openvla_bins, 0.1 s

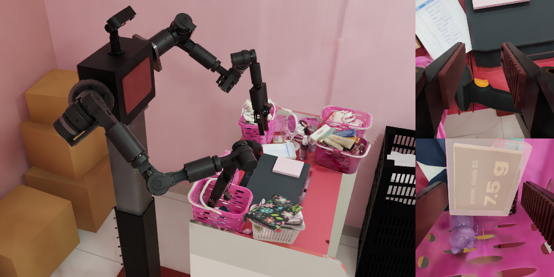R 5 294 1829, -31 73 61, -41 48 -78, 70. L 258 -39 2079, 18 87 46, -49 49 -72, 35. Camera 1321, 0 -83 -56

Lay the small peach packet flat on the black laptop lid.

128 128 128 128 128 128 197 128 128 128 128 128 128 109
